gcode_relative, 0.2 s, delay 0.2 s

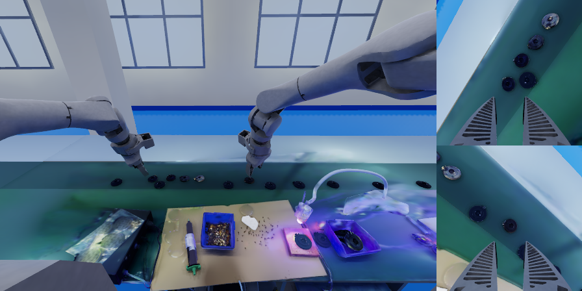R 424 -137 126, 45 -7 -89, 55 -76 34, 57. L 442 382 123, 48 4 -88, -72 -55 -42, 56. Base. Camera -244 25 602, 89 0 -46, 0 -100 0

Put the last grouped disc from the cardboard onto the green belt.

M2
